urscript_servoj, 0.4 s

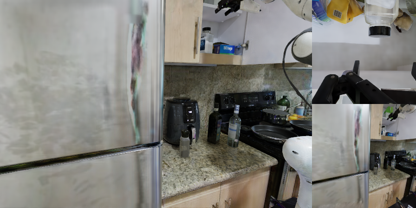R joints 149 5 -165 -62 26 125 -22, 604 -78 879, 94 9 -33, -10 100 0, 81. Camera -182 647 525, 91 -36 -20, -37 -93 1
servoj([2.5997, 0.0887, -2.8804, -1.0834, 0.4535, 2.1840, -0.3913])
rq_move(20)

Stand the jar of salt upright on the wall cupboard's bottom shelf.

servoj([2.6051, 0.0758, -2.8862, -1.0554, 0.4460, 2.1510, -0.3894])
rq_move(21)
